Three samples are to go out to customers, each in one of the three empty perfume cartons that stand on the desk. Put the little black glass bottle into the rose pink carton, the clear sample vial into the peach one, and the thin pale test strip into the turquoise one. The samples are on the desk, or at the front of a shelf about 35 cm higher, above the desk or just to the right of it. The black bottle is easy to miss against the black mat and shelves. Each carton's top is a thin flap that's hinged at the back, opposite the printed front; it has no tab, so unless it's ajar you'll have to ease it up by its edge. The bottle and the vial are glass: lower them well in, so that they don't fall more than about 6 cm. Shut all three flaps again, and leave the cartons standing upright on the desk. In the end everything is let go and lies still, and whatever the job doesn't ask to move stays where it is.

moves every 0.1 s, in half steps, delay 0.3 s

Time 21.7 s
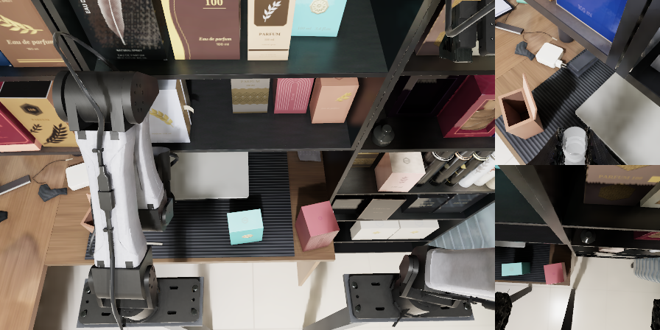C562 R580589347499588547600500501094 L433688347447562558572496570015

L458536502498490492500
L454540500498490492500
L438548497496484490500
L454540498496488492500
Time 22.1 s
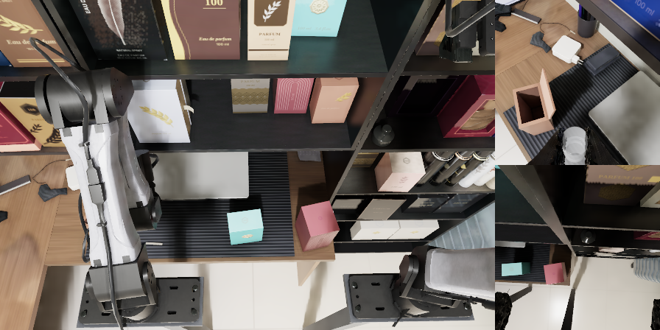C562 R580589347499588547600500501094 L423693345443565551563495577015

L458540498494490492500
L454548492490490492500
L441562481487484487500
L457556478486488489500
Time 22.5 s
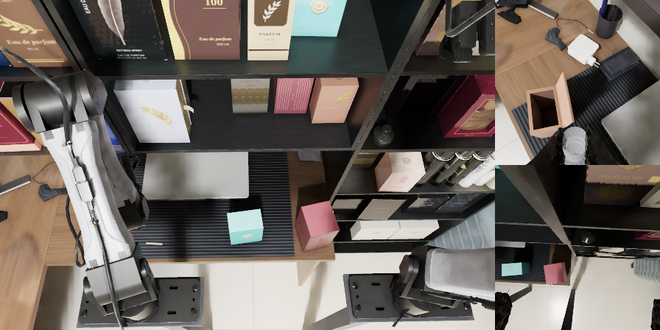C562 R580589347499588547600500501094 L414698343441567545555493583015

L463558478485490487500
L465560480485490487500
L457562480487488487500
L461558478487488487500
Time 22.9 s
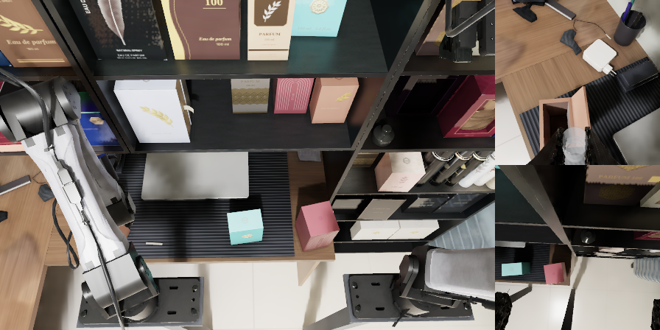C562 R580589347499588547600500501094 L404703342438569538546493589015

L477554485488494489500
L486550495492498492500
L490546500494500492500
L492542502496500494500
